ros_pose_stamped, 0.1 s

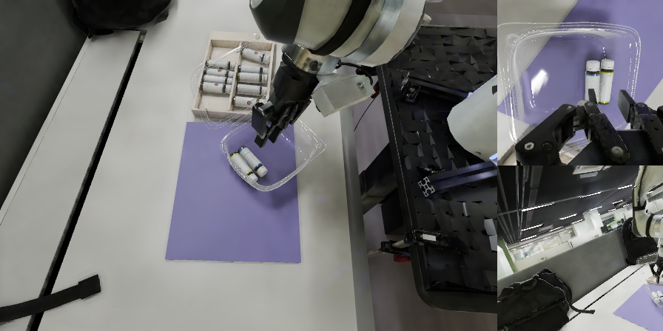R 436 50 99, 29 29 -91, 67 62 41, 33. Camera 452 351 566, 3 -45 -89, -100 -7 0
pose: {position: {x: 0.4361, y: 0.0501, z: 0.0988}, orientation: {x: 0.391, y: 0.896, z: 0.196, w: 0.079}}
gripper: {position: 0.0331}

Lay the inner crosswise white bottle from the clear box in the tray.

pose: {position: {x: 0.4481, y: 0.0562, z: 0.0598}, orientation: {x: 0.391, y: 0.898, z: 0.187, w: 0.079}}
gripper: {position: 0.0324}
